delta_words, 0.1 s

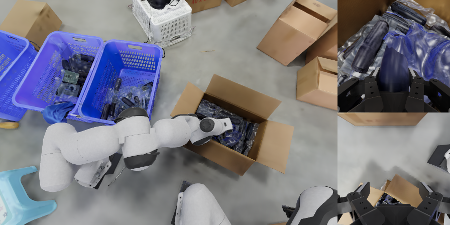R 474 647 -142, 2 100 -1, -99 2 -12, 85. L 354 983 231, 52 84 14, 19 4 -98, 46. Camera 1134, 0 94 33, 100 0 0

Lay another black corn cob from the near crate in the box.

R right 0 tipaway 0 L right 1 down 5 tipaway 0 close 40
